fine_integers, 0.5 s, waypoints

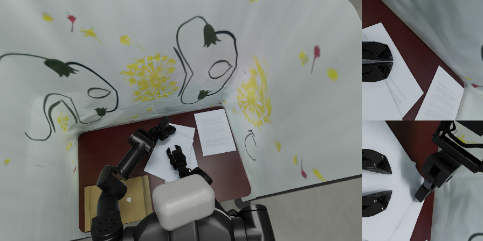R 457 36 32, 79 24 -56, 29 -96 1, 34. L 590 18 14, 44 -54 -71, -78 -63 0, 0. Camera 70 -3 1301, 41 -2 -91, -8 -100 -1
45666,3610,3184,-26323,-4021,-14019,3364,59010,1766,1371,23858,-11361,9765,0

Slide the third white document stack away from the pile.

45582,3818,3210,-26244,-4057,-13990,2420,58787,1954,979,23938,-11389,9645,0
